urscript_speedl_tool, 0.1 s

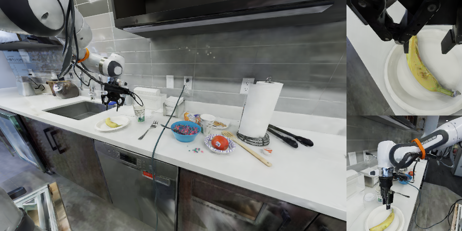R -415 283 747, -27 96 -7, 86 27 44, 57. Camera 402, 0 40 92, 100 -1 0

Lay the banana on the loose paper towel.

speedl(in_tool([0.012, -0.048, 0.055, -0.27, 0.09, -0.69]), a=5)
rq_move(90)
